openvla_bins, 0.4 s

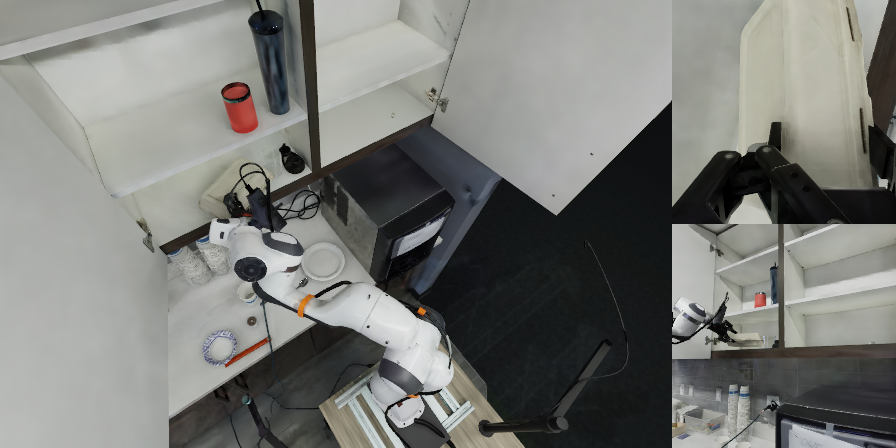R -299 -64 998, -32 -49 81, 44 68 58, 61. Camera 1530, 0 -56 -83

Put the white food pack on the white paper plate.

133 145 116 128 134 136 128
